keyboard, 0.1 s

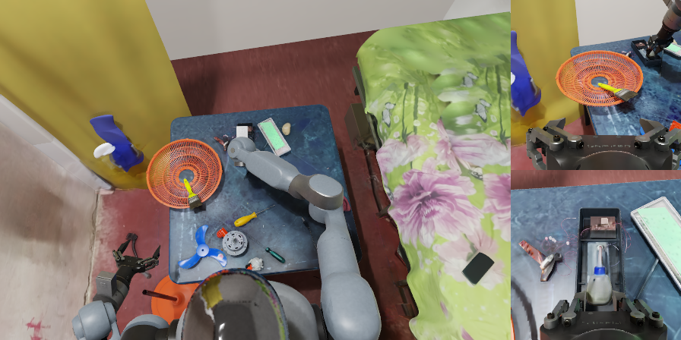R -72 1243 632, -2 90 43, 100 1 3, 36. L -390 1059 201, 13 60 79, 98 3 -18, 103. Camera 1287, -2 92 40, 100 2 0

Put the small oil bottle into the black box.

R> f3 w2 x36
